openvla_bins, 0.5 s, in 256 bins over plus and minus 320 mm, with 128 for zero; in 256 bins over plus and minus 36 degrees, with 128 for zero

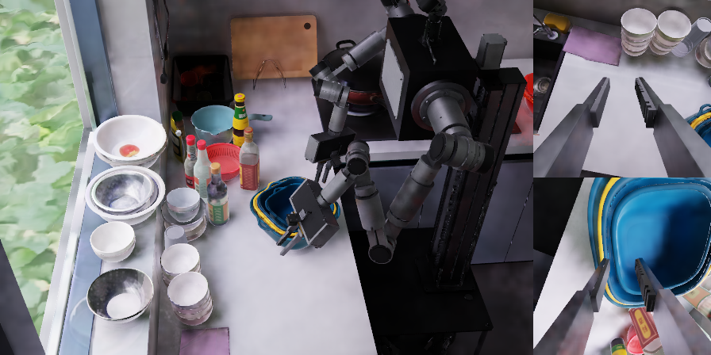R 171 9 2096, -19 82 54, -79 21 -58, 27. L 41 179 1709, -56 68 47, -27 -69 68, 27. Base. Camera 1569, 0 -75 -67

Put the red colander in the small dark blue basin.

129 125 126 128 128 128 75 128 128 128 128 128 128 76 128 128 128
